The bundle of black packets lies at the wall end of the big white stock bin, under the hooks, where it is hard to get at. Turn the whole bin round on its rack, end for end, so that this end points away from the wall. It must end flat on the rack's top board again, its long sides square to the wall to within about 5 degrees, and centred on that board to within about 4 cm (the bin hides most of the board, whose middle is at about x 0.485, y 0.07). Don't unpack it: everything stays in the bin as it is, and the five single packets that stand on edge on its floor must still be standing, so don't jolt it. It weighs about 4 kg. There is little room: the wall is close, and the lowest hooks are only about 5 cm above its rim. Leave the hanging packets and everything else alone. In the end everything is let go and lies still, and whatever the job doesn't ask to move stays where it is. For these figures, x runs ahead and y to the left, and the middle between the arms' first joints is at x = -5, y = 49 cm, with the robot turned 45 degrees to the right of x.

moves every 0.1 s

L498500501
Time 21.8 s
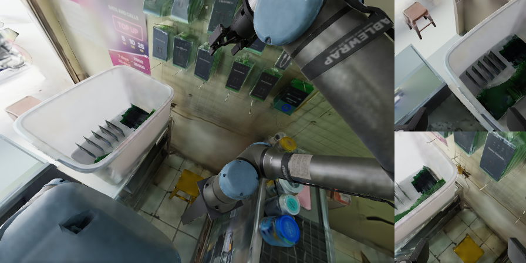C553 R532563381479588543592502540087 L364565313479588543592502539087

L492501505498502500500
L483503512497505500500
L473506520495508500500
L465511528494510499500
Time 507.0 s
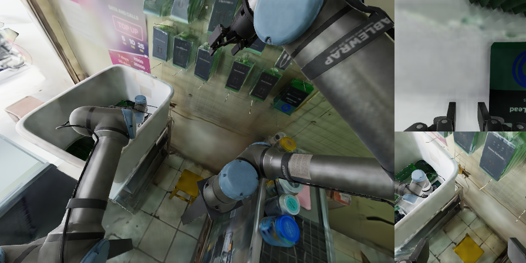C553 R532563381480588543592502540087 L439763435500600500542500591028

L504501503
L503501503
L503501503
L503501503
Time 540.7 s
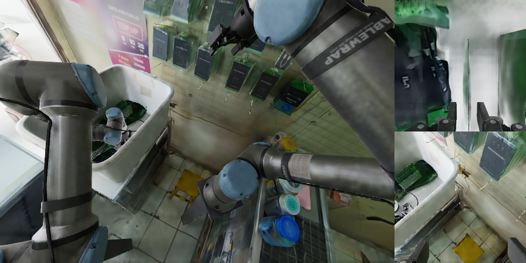C553 R532563381480588543592502540087 L419744382500600500544500590026

L500503500
L500502500
L500503501
L500502501
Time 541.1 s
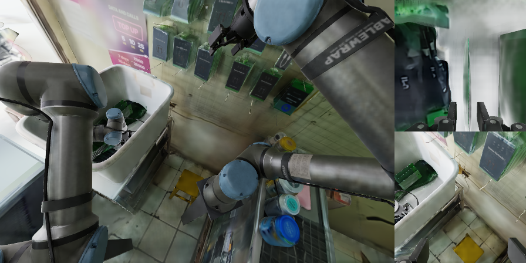C553 R532563381480588543592502540087 L419745382500600500544500590026

L500502501
L500502500
L500502500
L500502500
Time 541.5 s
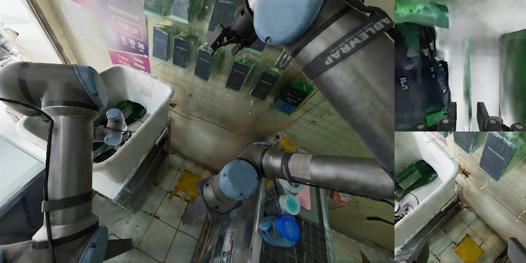C553 R532563381480588543592502540087 L419745382500600500544500590026

L500501501500500500489
L500500500500500500489
L500500500500500500490
hold
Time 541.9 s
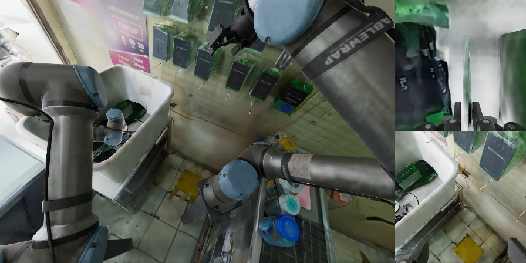C553 R532563381480588543592502540087 L419746382500600500544500590015

hold
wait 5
L500500500500500500485
L500500500500500500485
L500500500500500500486
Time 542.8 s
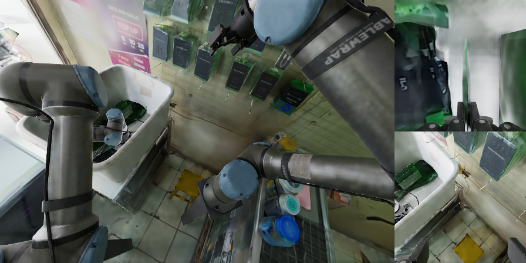C553 R532563381480588543592502540087 L419746382500600500544500590009

L500500500500500500492
L500500500500500500492
L500500500500500500492
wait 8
L500498500
L500497500
L500491500
L500486501
L500484501
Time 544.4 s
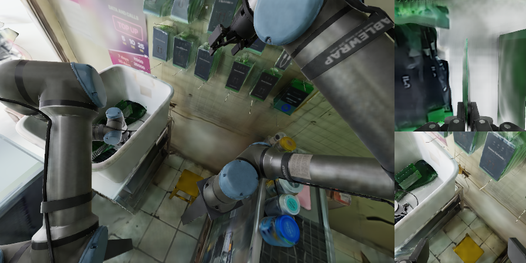C553 R532563381480588543592502540087 L419743382500600500544500590009

L500485501
L501484500
L501483501
L501482501
